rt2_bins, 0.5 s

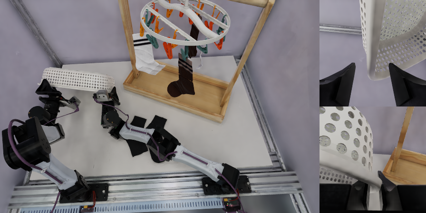R 464 196 123, 96 -4 29, -8 -99 13, 12. L 435 457 207, 99 -9 14, 14 -2 -99, 59. Camera -126 -29 888, 52 -1 -85, -5 -100 -2

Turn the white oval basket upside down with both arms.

0 128 128 128 128 128 128 229 134 128 129 128 128 129 100
